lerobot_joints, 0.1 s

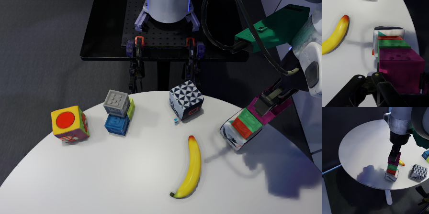R joints 10 6 14 -135 -2 141 -8, 462 213 215, -1 0 -100, -58 82 0, 49. Camera 673 -19 615, -45 -1 -89, -2 100 0
{"j1.pos": 10.4, "j2.pos": 6.5, "j3.pos": 14.2, "j4.pos": -135.3, "j5.pos": -2.0, "j6.pos": 141.3, "j7.pos": -8.2, "grip.pos": 55}

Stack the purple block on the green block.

{"j1.pos": 10.4, "j2.pos": 5.8, "j3.pos": 14.1, "j4.pos": -135.9, "j5.pos": -2.0, "j6.pos": 141.2, "j7.pos": -8.3, "grip.pos": 10}
